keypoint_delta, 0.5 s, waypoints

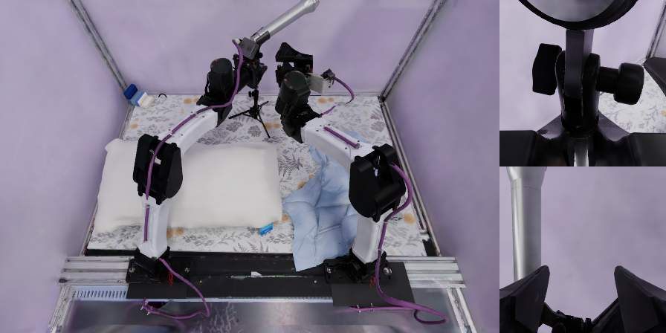R 103 492 670, 26 -14 95, 18 98 10, 67. L 32 553 701, 65 -8 75, 76 3 -65, 7. Camera 855, -2 86 51, 100 2 0

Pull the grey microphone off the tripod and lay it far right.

R500500500501504500499496500 L514527543511504489524505482
